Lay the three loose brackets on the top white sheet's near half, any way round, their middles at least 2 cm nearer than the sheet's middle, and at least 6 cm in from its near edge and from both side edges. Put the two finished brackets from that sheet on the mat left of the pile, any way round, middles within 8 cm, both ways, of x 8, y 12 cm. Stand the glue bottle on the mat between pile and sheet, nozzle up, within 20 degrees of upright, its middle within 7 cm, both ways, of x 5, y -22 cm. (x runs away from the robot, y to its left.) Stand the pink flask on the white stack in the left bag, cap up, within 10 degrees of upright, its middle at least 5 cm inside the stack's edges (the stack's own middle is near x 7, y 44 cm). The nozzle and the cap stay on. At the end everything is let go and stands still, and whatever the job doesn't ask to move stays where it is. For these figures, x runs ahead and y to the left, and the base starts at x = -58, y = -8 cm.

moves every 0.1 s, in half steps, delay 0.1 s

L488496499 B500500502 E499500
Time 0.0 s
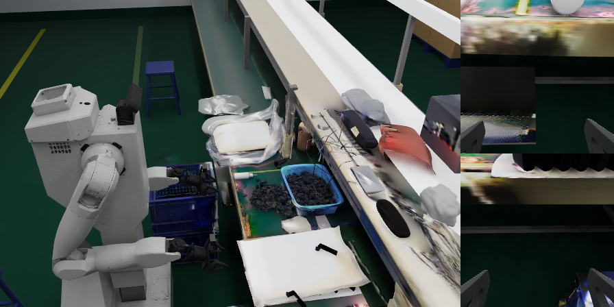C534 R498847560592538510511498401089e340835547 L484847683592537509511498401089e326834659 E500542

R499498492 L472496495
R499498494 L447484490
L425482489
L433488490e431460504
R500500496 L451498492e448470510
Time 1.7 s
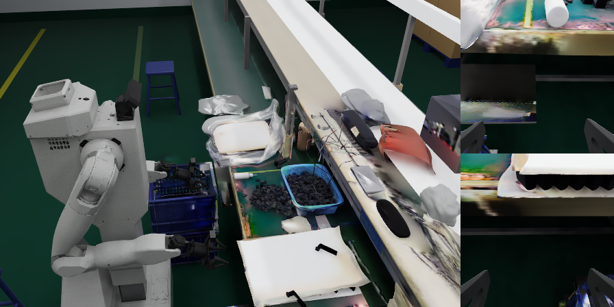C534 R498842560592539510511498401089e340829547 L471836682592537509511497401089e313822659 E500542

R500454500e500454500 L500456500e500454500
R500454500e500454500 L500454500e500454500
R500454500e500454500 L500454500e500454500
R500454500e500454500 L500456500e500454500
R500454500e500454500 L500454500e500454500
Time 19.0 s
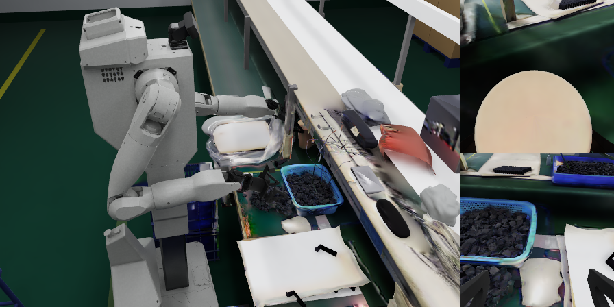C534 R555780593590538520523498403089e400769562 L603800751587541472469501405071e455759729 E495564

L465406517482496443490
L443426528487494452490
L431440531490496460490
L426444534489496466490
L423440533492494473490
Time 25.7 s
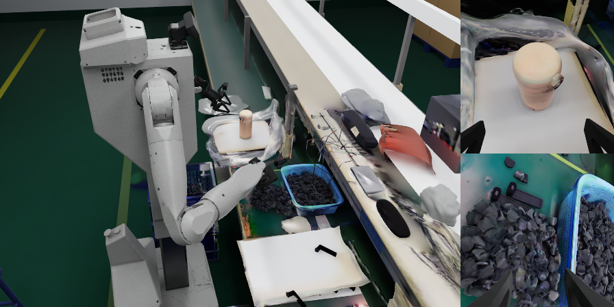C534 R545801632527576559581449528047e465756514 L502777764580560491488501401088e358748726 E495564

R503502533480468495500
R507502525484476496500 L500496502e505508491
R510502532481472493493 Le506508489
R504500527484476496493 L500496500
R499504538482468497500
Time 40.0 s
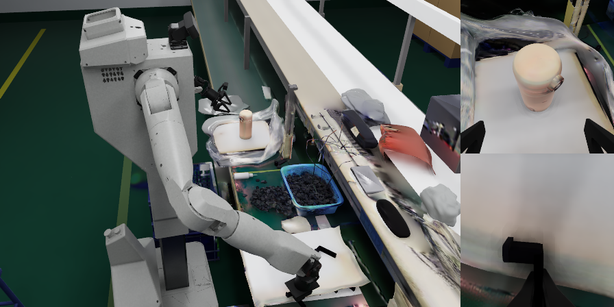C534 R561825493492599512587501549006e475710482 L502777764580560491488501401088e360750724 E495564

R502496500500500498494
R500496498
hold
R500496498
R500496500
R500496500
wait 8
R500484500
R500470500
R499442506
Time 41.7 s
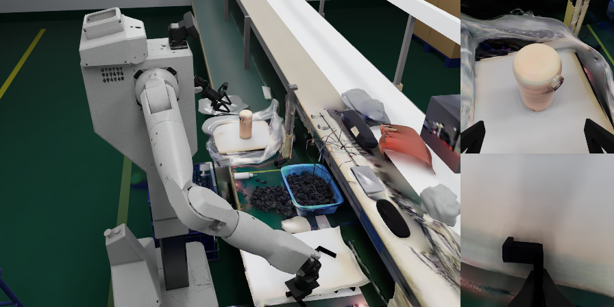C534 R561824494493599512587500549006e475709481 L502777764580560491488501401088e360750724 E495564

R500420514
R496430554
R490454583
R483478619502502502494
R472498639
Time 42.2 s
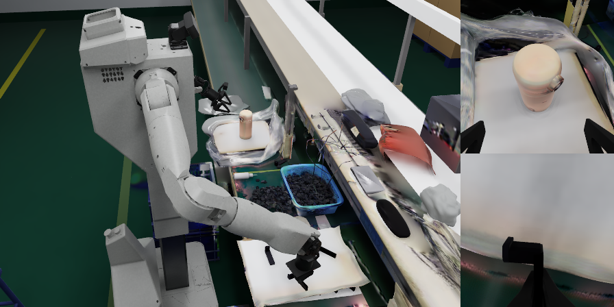C534 R562809504495599511588499548006e474699478 L502777764580560491488501401088e360750724 E495564

R474502644
R480498645
R485494645
R485494645
R485494645e509576538
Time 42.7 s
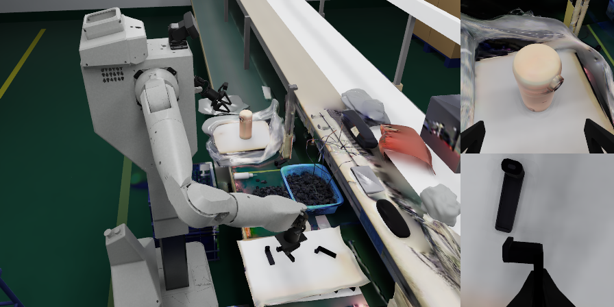C534 R555810541493599511588501547006e476710483 L502777764580560491488501401088e360750724 E495564

R483494647e510582546
R477500650504502501494
R473500648
R483494649
R491488650
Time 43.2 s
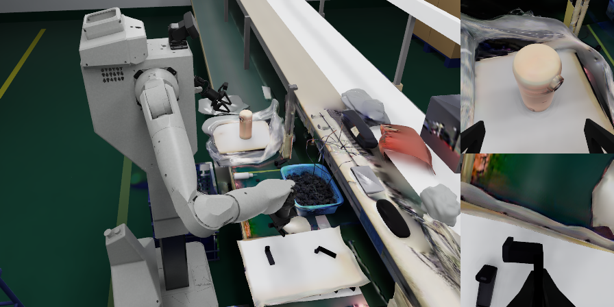C534 R550811571492599511589502546006e479727493 L502777764580560491488501401088e360750724 E495564

R493488650
R493490650
R493492650504500501494
R493494650
R499496649
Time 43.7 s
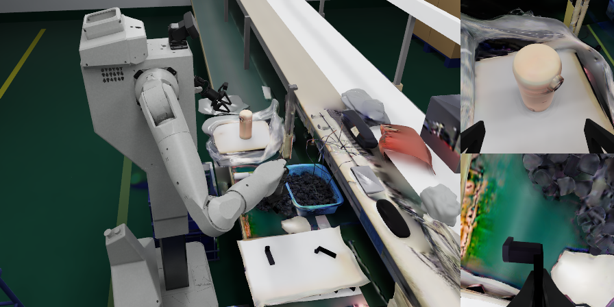C534 R546811608493599511589501546006e488744514 L502777764580560491488501401088e360750724 E495564

R501496648502502498494
R501498650
R499498651
R501498652
R500498654
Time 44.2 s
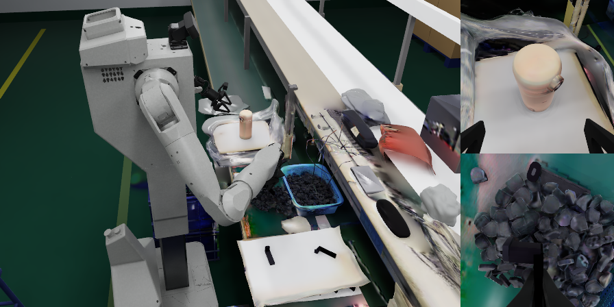C534 R546813638494599512589500545006e496755537 L502777764580560491488501401088e360750724 E495564

R500498658502502500494
R498498659e526514641
R495498663e522508646
R495500665e517502654
R496516655e503502650
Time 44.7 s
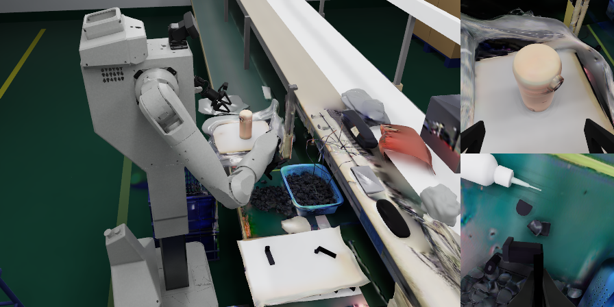C534 R546816669494599512590500544006e501759565 L502777764580560491488501401088e360750724 E495564

R496534643e490500644
R494554602e478504610
R491568563e473508579
R488552527
R490536503
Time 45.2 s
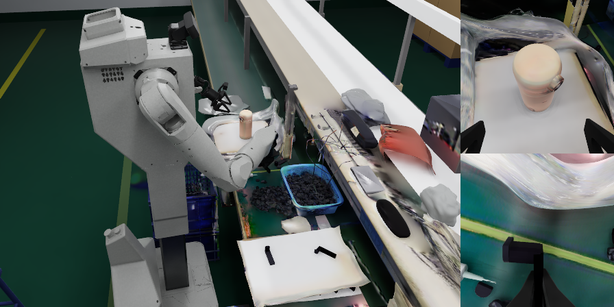C534 R545826692494599513589500545006e499761589 L502777764580560491488501401088e360750724 E495564

R501514496500502502521
R504500501500502502521
R504492503502500500517
R502494502
R500494502
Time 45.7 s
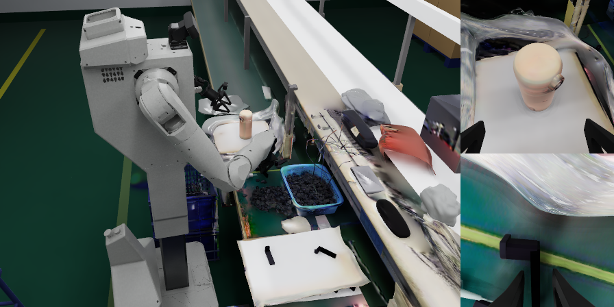C534 R544831691493599512590501545025e497762590 L502777764580560491488501401088e359750724 E495564

R499494504
R500496502
R500496500
hold
hold
R500496500
R500496502
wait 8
R500484500
R500470498
R499438492500504500500
R501414482502508500500
R496432441510518499500
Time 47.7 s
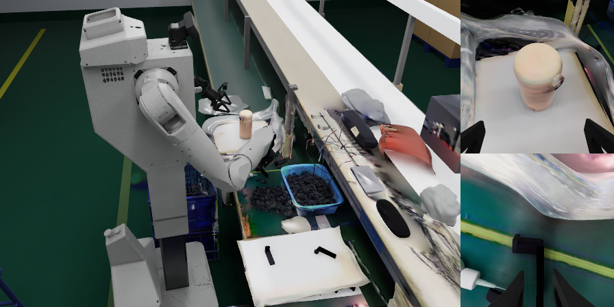C534 R542823692492599513590502544025e497762587 L502777764580560491488501401088e359750724 E495564

R489460406514528500500
R469500364515538506505e400550368
R450528343515540510505e360556364
R445528351519542511505e342552378
R442510356523544507500e329544384
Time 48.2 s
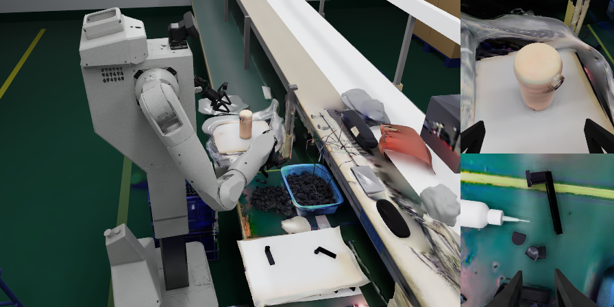C534 R542815671495597525597499523029e488767566 L502777764580560491488501401088e359750724 E495564

R452508368520540505500e342534405
R463508379516536504500e356526423
R471508403510526503500e389516442
R473510435505516505500e423508463
R474510468501508504500e456502480
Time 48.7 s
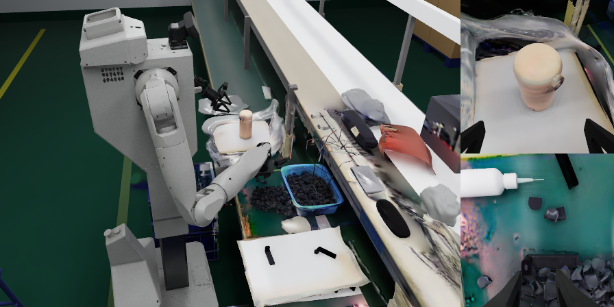C534 R537815655499593536600500504031e468773555 L502777764580560491488501401088e359750724 E495564

R485504494
R500494502
R502492502
R502494502
R502496500
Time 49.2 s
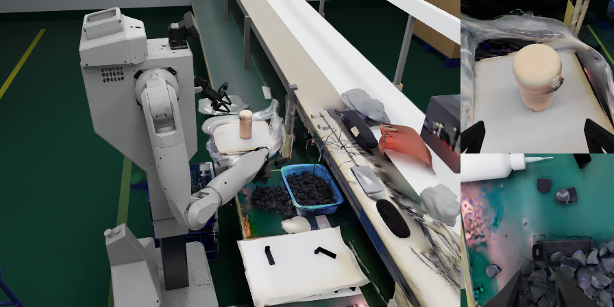C534 R535817651498593536600501502031e463773552 L502777764580560491488501401088e360750724 E495564

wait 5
R499504504502498498500
R499512506502496498500
R494530515502492500500
R491546519502492500500e474510541
R491548521500494502500e469512546
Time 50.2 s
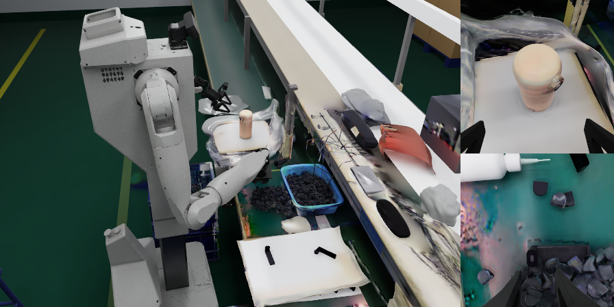C534 R536820653499593537600499505031e462774554 L502777764580560491488501401088e360750724 E495564

R482546526
R489530521
R496518512
R497508504502500500469e486500514
R500500500502500500469e486500510
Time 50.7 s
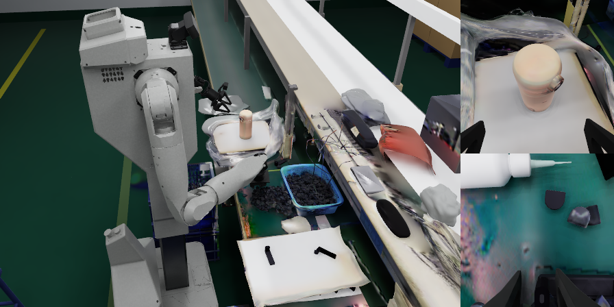C534 R534829658497593537600500507024e458776561 L502777764580560491488501401088e360750724 E495564

R496498499500500500482
R496500499500498500488
R496500499500498500488
R496500499500500502488
hold
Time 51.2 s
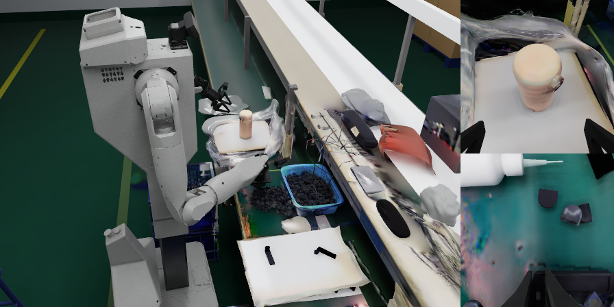C534 R535828657498593538600499507012e457776562 L502777764580560491488501401088e360750724 E495564

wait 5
R497492508
R495488518
R497460520
R497434520
R504406501e506496501
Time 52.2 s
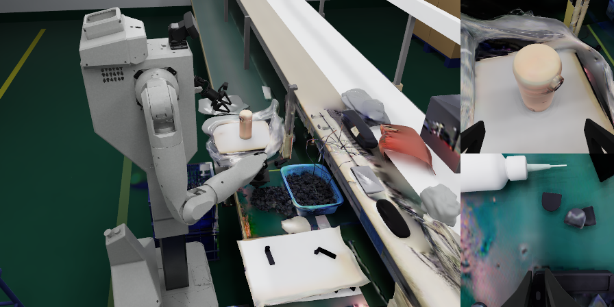C534 R533826659497593536600501506012e457776562 L502777764580560491488501401088e360750724 E495564

R515394482e507494491
R517424440501500496490
R510460404
R506490370498496498490
R507502355
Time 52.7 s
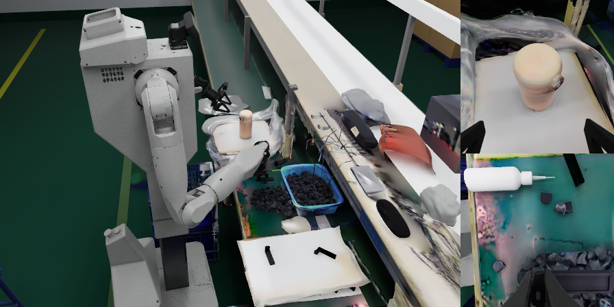C534 R535808649498592539600499508012e458775555 L502777764580560491488501401088e359750724 E495564

R500504359498496500490
R500500363
R501498365498496500490
R504500363496494499490
R504500363496494499490e485446397
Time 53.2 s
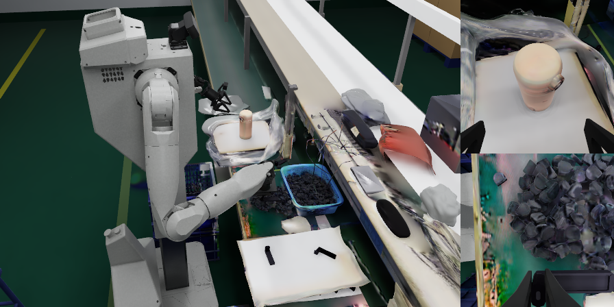C534 R537810615496592538599499510012e450768532 L502777764580560491488501401088e359750724 E495564

R503498365e485440397
R507496355
R507498352496496499490
R502502363
R501504367498496502490
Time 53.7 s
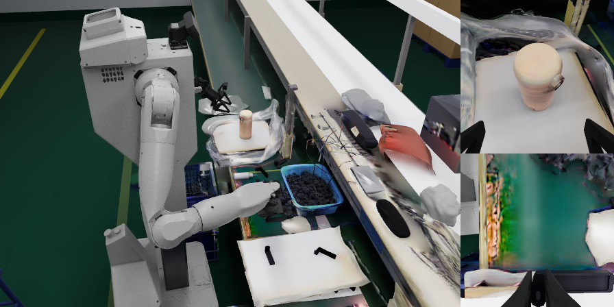C534 R540809581496593538599499513012e445756511 L502777764580560491488501401088e359750724 E495564

R499502368e484436431
R501500367498496500490e487434434
R504498361496494499490
R508498362
R503514379498496502490
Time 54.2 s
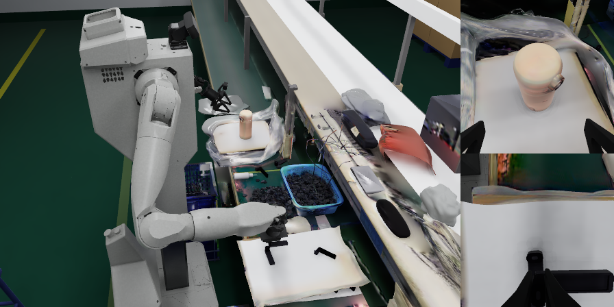C534 R541810548494593537599500517012e441745498 L502777764580560491488501401089e359750724 E495564

R501526393
R500546433
R503552464
R503542490
R506524503
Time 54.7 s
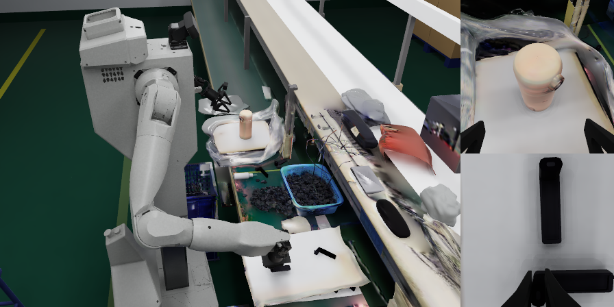C534 R540820527492593536598502518012e441740494 L502777764580560491488501401089e359750724 E495564

R510504503503498496521
R508498503500498498521
R506496503500500498517
R505494505
R505492505
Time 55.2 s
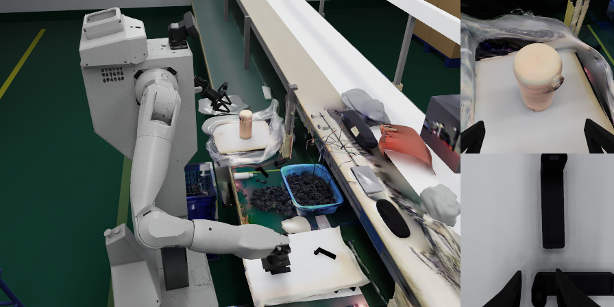C534 R540822528492593536598501519030e441742495 L502777764580560491488501401089e360750724 E495564

R506494503e505490495
R504494503
R502494500
R502494498
R500496500
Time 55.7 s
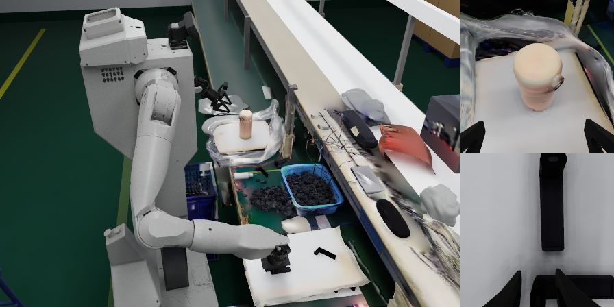C534 R541823528493593537598500519030e441742495 L502777764580560491488501401089e360750724 E495564

R500496500
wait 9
R502484500
R502470500
R514446504496494497500
R527430506493488495500
R554448516486478488500
R558472516486478486500
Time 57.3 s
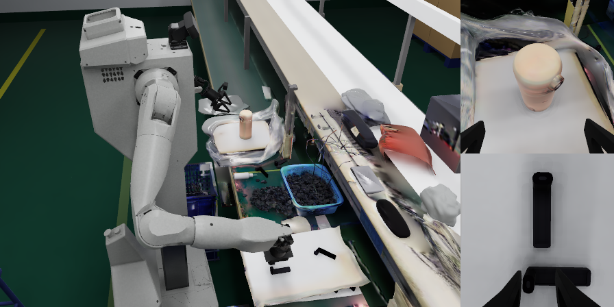C534 R544814530494594533597498523030e444739493 L502777764580560491488501401089e360750724 E495564

R568484522486476486500
R560486517488480488500
R566492519486478486500
R572488520486478484500
R580488521486476484500
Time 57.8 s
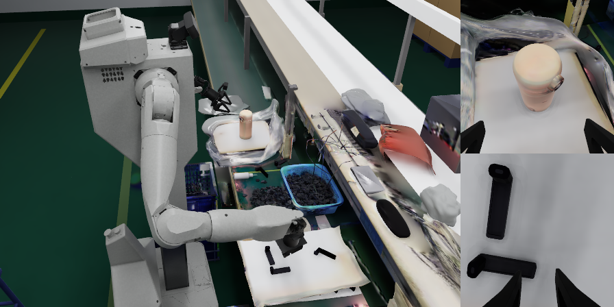C534 R558812535498598521590492542030e456738494 L502777764580560491488501401089e360750724 E495564

R576486521488476484500
R581488524486476482500
R574490523486478484500
R579490529486474484500
R569490528488476486500
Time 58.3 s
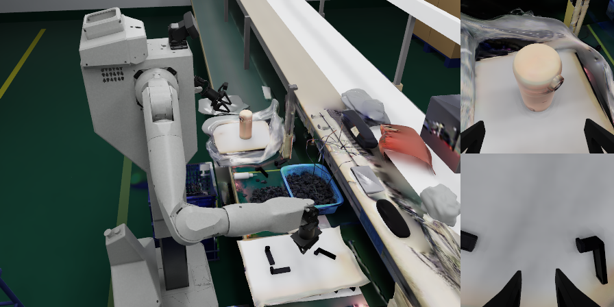C534 R575811539509599508578488562030e469741499 L502777764580560491488501401089e360750724 E495564

R581490530484474484500
R594490534483468479500
R581488528486476484500
R555486524493486489500
R523492509497494495500
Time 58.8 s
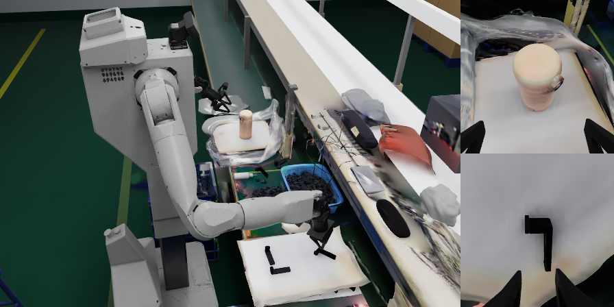C534 R593810546522598498560488579030e481743507 L502777764580560491488501401089e360750724 E495564

R508498501
hold
hold
hold
hold
